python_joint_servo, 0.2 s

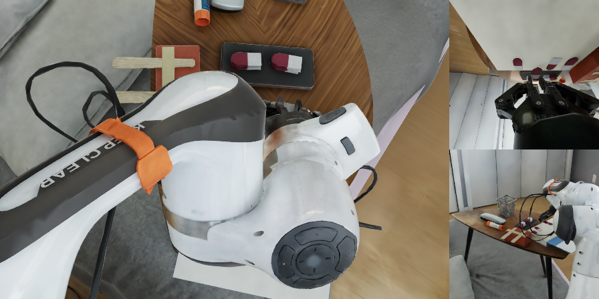R joints -64 28 14 -93 42 141 -75, 542 -569 38, 67 -3 -74, 10 99 5, 25. Camera 299 -480 629, 27 0 -96, 10 -99 3
arm.servo_j([-1.119, 0.497, 0.241, -1.627, 0.732, 2.468, -1.306])
arm.gripper.move(0.025)

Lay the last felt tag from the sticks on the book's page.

arm.servo_j([-1.118, 0.501, 0.242, -1.631, 0.734, 2.475, -1.306])
arm.gripper.move(0.000)
